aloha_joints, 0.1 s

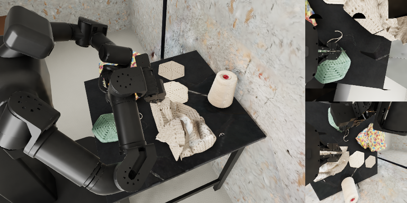R joints -53 -40 51 -135 7 89 71, 445 -70 183, 26 39 -88, 96 -19 20, 9. L joints -62 33 -74 -117 93 80 28, 301 -18 22, 8 -30 -95, -96 -27 0, 3. Camera 194 -668 924, 23 61 -76, 93 -36 0
[-1.085, 0.581, -1.284, -2.048, 1.619, 1.395, 0.490, 0.02, -0.933, -0.706, 0.890, -2.364, 0.120, 1.546, 1.245, 0.08]

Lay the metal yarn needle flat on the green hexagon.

[-1.085, 0.581, -1.284, -2.048, 1.620, 1.396, 0.490, 0.00, -0.933, -0.706, 0.890, -2.364, 0.120, 1.546, 1.245, 0.00]
